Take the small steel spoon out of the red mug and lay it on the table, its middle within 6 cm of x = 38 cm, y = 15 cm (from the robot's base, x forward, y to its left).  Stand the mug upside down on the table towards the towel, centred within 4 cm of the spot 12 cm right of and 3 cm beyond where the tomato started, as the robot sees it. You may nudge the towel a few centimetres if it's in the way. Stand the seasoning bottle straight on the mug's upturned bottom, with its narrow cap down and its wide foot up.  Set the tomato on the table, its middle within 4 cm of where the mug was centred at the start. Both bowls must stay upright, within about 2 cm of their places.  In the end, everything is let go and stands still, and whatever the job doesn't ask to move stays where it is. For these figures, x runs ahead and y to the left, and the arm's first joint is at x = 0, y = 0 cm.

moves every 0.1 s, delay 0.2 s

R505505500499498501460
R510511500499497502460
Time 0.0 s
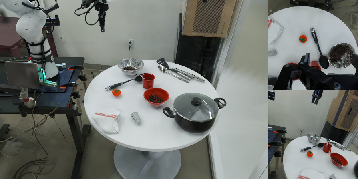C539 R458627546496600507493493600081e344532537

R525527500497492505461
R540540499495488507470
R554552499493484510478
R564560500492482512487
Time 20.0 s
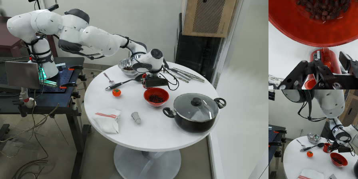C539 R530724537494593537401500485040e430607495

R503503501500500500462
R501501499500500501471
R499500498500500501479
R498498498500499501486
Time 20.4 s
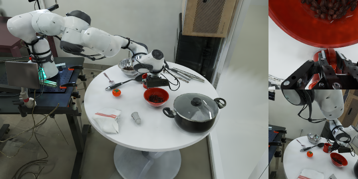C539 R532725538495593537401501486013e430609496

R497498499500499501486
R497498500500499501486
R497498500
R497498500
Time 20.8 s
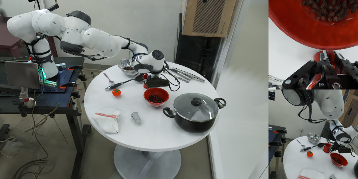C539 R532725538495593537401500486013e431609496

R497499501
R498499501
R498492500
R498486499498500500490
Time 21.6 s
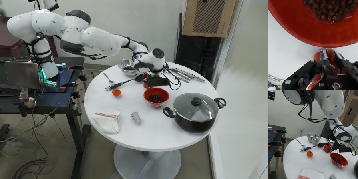C539 R532719537495595530401500485013e430601498

R470444476459505498490
R465448471456505497490
R457458462455505497490
R451466455455506497490
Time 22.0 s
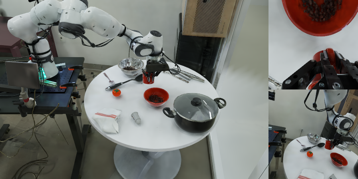C539 R528705533497600493401496488013e430583507

R447474451457506496490
R446479451458506496490
R446486453459505496490
R447490455459505495490
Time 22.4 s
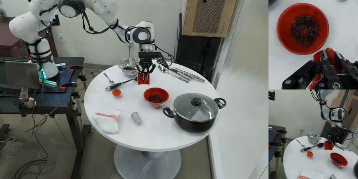C539 R517699521498589454400494494013e429571520

R450500459460504495490
R454509463461504495490
R462519471468503496490
R470529477474502497490
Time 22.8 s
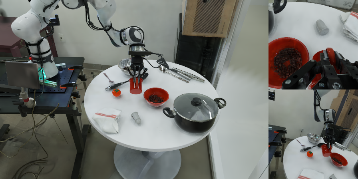C539 R502697507497558418400497501013e431570532

R481533484484502498490
R490533489491501498490
R498525493497501498490
R500517495
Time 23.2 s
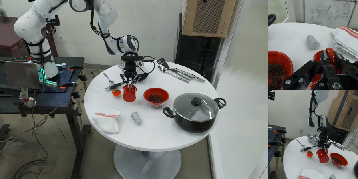C539 R496705503498542409400498502013e434576538

R500510497
R499507498
R498506499
R497507499
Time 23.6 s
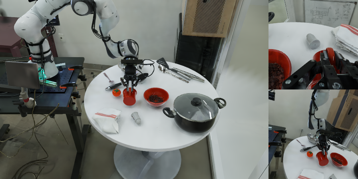C539 R497707502498541409400499502013e436580538

R497507499
R498506500
R499504500
R501502501
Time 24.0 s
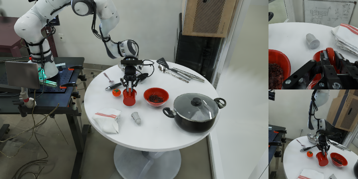C539 R496709502497541409400500503013e436580538

hold
hold
hold
hold
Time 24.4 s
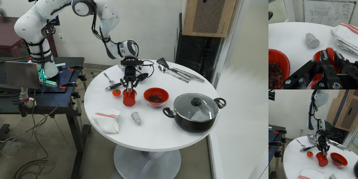C539 R496709502498541409400500503013e436581539

hold
hold
hold
hold
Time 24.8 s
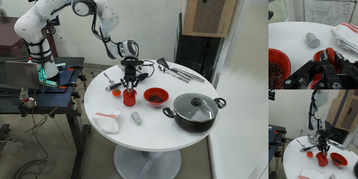C539 R496709502498542409400500502013e436581539

R499499500500501501514
R499499500500501501511
R499499500500501501511
R498499500500501501505
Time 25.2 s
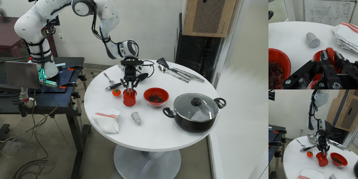C539 R496709502498542409400500502022e436581539

hold
hold
hold
hold
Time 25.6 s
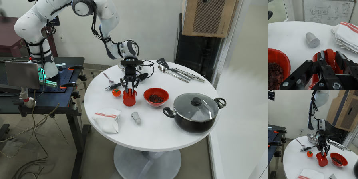C539 R496709502497542409400500503025e436581539

hold
hold
hold
R500498500503500500500
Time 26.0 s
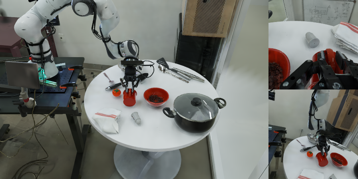C539 R496709502497542409400499503025e436580538

R500497500507500499500
R500496500517500499500
R499496500528500499500
R495495499537500499500
R492493498542500498500
R489493500544499498500
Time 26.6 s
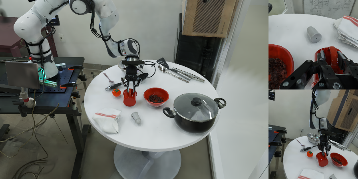C539 R499710503496559419400499504025e433575532

R487494503544499498500
R486496507544499498500
R487497509544499498500
R489497511544498497500
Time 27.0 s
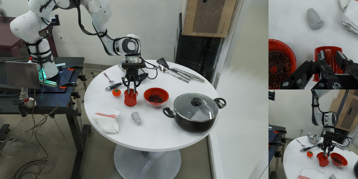C539 R499709501497588453400499504025e423565515

R492498511544498497500
R494498511544499496500
R497500512545499496500
R501502514545499495500
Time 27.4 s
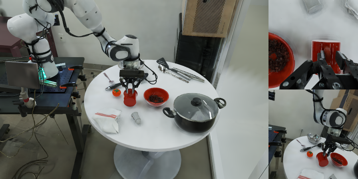C539 R496708501496600495400496504025e413565498

R503502513546500495500
R507502512546500495500
R511501511547500495500
R513502510545500495500
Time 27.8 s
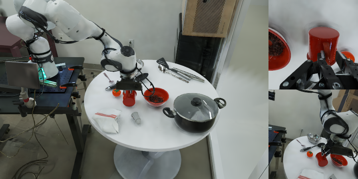C539 R493708503498590543400497503025e400578477

R514502509543500495500
R514502508534501496500
R514501506526501496500
R512499505516500497500
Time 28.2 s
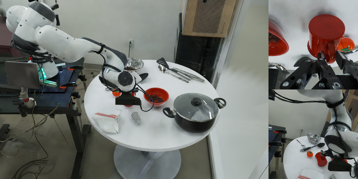C539 R493710504500570572400498503025e395593467

R509495503510500498500
R505495502505499499500
R502495501503499499500
R501495501
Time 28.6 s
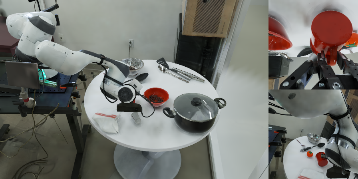C539 R496711506503560580400499504025e394604464

R501495500
R500496500
R500497499
hold
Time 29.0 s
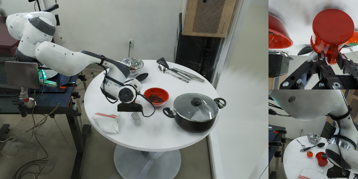C539 R496709506502559581400500503024e394605464

hold
hold
hold
hold
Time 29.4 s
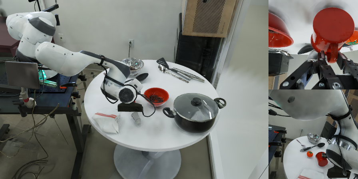C539 R496709506503558581400500503024e394605464

hold
hold
R499501500499499500475
R499501500499499500475
R499501500499499501477
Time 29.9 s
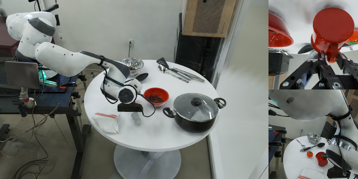C539 R496709506503558581400500503023e394605464

R499501500499500501486
R499501500499500501486
R500501500499500501486
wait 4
R499496500498500501490
R499490500497500501490
R496481501488500501490
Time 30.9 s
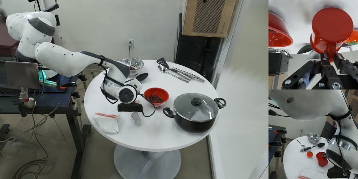C539 R496709506502559581400500503014e394604464

R493473502481500501490
R489469503469500501490
R483469504461500501490
R477475504456500501490
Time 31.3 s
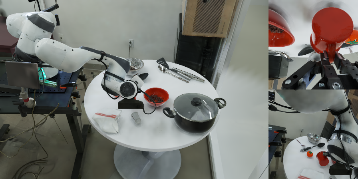C539 R497704506502571570400500502014e394593468

R473480504453500502490
R471490501452501502490
R472496498451501502490
R474500495451502500490
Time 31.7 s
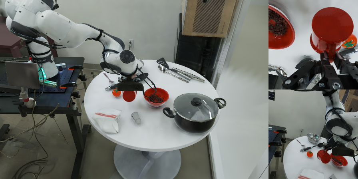C539 R494700509500592539400499501014e398573479

R478501495451502499490
R481506494453502497490
R485511496455501496490
R487519496459501496490
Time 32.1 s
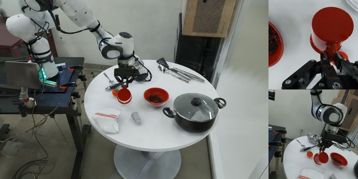C539 R487705509496598483400496501014e411558505

R485527495461502498490
R488533494468502499490
R493539495475502499490
R499540495486501499490
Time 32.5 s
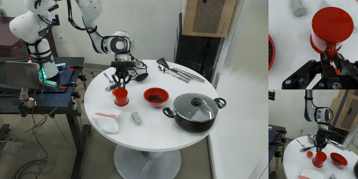C539 R482710508498586448400499501014e420558521

R501539494493502499490
R502530494498502500490
R502521494
R502513497
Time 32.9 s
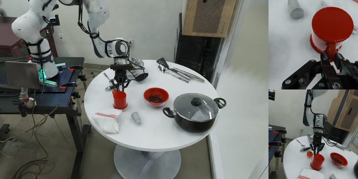C539 R482720508498578438400499502014e427566527

R501508499
R499506500
R498506500
R497506501
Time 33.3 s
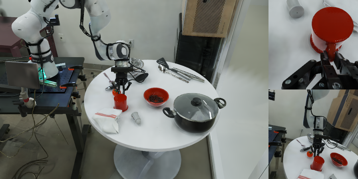C539 R483721507498578438400500502014e429568526

R497506501
R498504500
R500503500
R500502500
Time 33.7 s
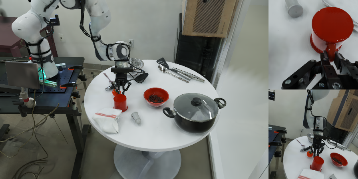C539 R482722507498578438400499503014e429569526

R500502500
R500502501500500500519
R499502501500500500519
R499502501500500500519
R500501501500500500512
